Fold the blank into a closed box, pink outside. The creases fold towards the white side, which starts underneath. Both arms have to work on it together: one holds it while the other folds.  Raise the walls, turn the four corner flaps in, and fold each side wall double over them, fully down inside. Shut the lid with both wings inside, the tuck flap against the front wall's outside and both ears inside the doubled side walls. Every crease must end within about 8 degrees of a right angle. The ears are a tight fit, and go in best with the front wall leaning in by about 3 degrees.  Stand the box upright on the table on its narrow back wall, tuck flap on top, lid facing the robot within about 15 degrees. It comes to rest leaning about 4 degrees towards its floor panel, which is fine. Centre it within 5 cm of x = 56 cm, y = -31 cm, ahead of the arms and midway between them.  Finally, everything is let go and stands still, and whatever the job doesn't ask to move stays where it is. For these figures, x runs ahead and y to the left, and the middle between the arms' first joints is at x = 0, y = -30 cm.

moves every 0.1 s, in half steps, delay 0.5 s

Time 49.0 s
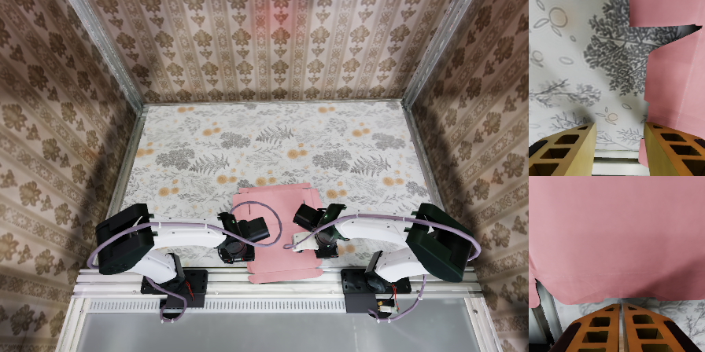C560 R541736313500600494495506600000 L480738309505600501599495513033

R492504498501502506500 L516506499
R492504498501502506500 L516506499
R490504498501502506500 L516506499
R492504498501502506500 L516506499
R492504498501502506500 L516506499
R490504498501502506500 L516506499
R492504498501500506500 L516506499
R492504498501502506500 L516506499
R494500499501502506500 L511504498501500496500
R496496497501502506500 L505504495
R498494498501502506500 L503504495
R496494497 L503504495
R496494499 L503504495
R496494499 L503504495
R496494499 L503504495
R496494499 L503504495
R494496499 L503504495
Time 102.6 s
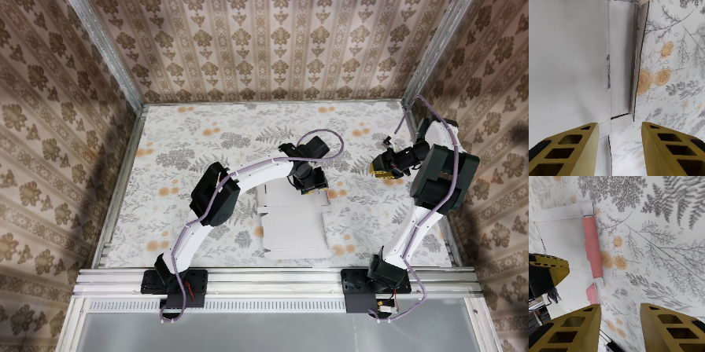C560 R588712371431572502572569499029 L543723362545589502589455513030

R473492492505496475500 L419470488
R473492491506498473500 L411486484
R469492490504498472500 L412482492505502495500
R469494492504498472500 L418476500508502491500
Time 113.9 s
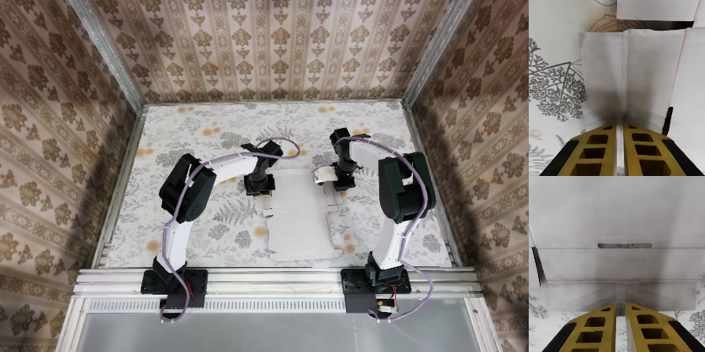C560 R560731369498600494491505599019 L497737364509600501599491512000

R440514525488504498500 L500504500
R441526521484508497500 L500504500
R449522520484508497500 L500504500
R445518521488506498500 L500504500
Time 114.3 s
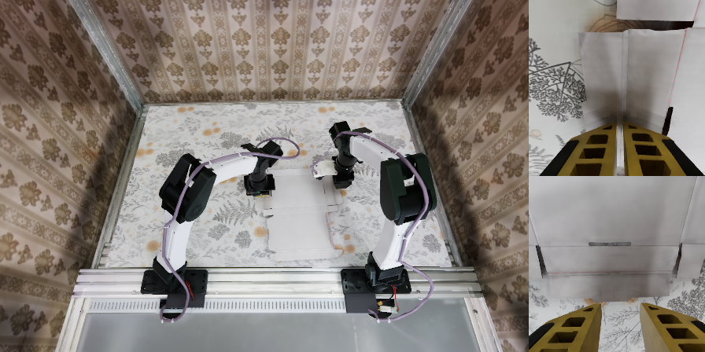C560 R556723374497600499490500599038 L497737364509600501599491512000

R449518518486506497500 L500504500
R451520519486506497500 L500504500
R460524508487506495500 L500504500
R470532498487506495500 L500504500
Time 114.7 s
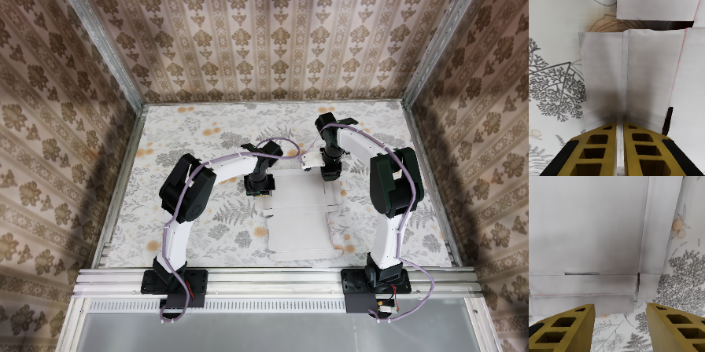C560 R546723381496600500489500599039 L497737364509600501599491512000

R479540494487506495500 L500504500
R482544496487506495500 L500504500
R487538495489504496500 L500504500
R486534497491504496500 L500504500
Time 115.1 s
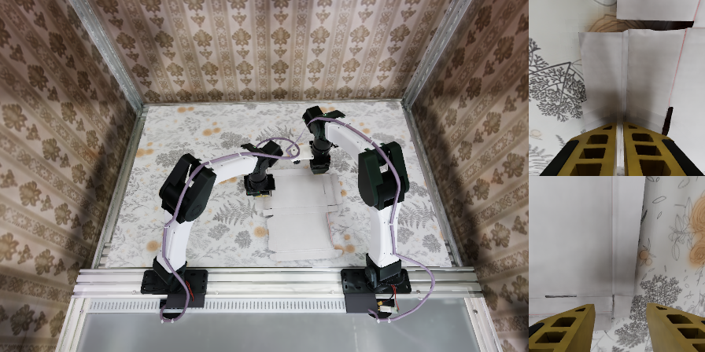C560 R538722386495600500489500599039 L497737364509600501599491512000

R484532499491504496500 L500504500
R482536500493504496500 L500504500
R482540500491504496500 L500504500
R482540498491504496500 L500504500
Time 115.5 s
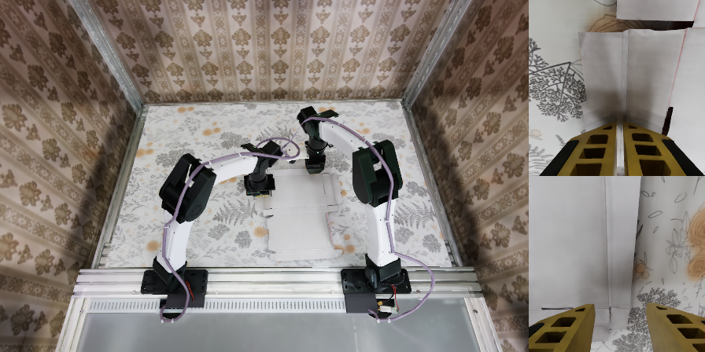C560 R537725387496600498490502600039 L497737364509600501599491512000

R485534501492504498500 L500504500
R488530500492504498500 L500504500
R490526500494504499500 L500504500
R490524500494504499500 L500504500
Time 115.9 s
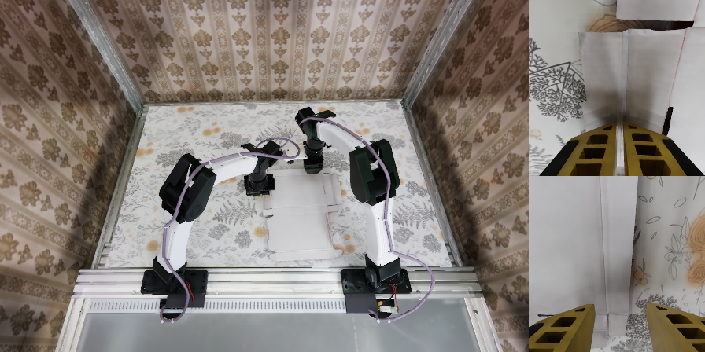C560 R535726387496600497490502600039 L497737364509600501599491512000

R490526498494504499500 L500504500
R490526498494502499500 L500504500
R490522498494502499500 L500504500
R492514498 L500504500
